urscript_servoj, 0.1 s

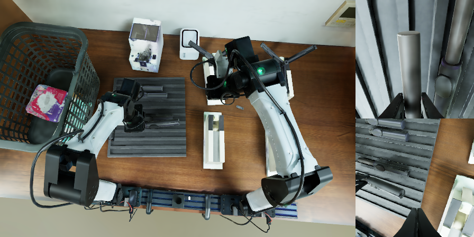R joints 19 101 106 -76 -20 12, 348 -61 261, 18 43 -89, 25 -89 -38, 0. L joints -10 92 59 -53 10 -105, 272 175 76, 2 -18 -98, 100 9 1, 15. Camera 51 20 897, 30 2 -95, 7 -100 1
servoj([0.3358, 1.7597, 1.8496, -1.3194, -0.3451, 0.2058]) # right
rq_move(255) # right
servoj([-0.1690, 1.6112, 1.0235, -0.9228, 0.1666, -1.8340]) # left
rq_move(216) # left

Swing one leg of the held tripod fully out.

servoj([0.3804, 1.7023, 1.8342, -1.3561, -0.4687, 0.2474]) # right
servoj([-0.1028, 1.5595, 1.0669, -0.9794, 0.3516, -1.7523]) # left
rq_move(255) # left
